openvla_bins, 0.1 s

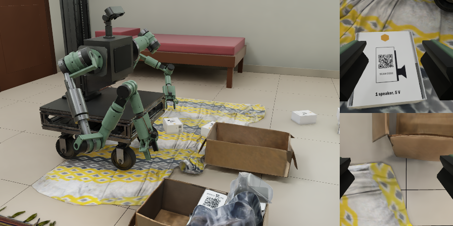R -77 194 1488, 27 93 24, -33 33 -88, 75. L 5 -42 2487, 8 84 -53, -99 -1 -16, 51. Camera 987, 0 -94 -34

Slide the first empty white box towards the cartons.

128 128 128 128 128 128 255 128 126 141 134 126 125 171
